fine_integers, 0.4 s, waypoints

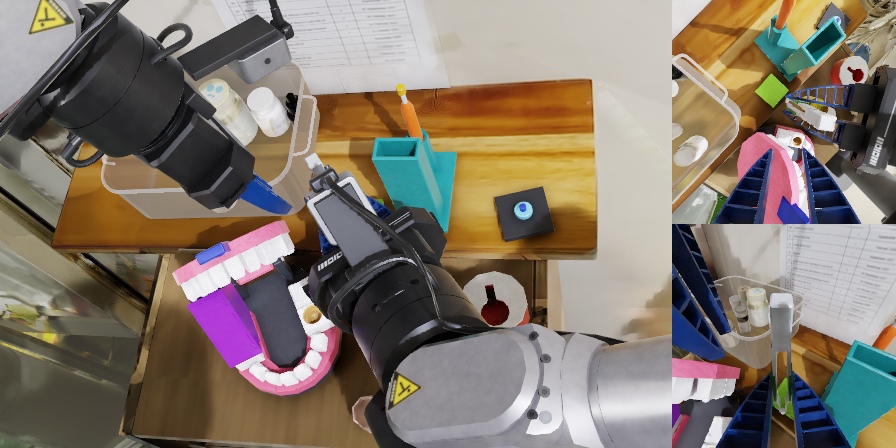R 475 32 86, 76 54 -37, 59 -81 1, 16. L 456 81 144, 0 -30 -95, -66 -72 22, 30. Camera 151 -195 717, 42 31 -85, 14 -95 -28
47488,3249,8551,-22296,-7333,-15257,1600,45579,8136,14409,26745,-9989,1570,2968

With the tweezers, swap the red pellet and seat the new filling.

42145,3413,10331,-20878,-9220,-14387,882,45592,8131,14429,26754,-9999,1573,2978
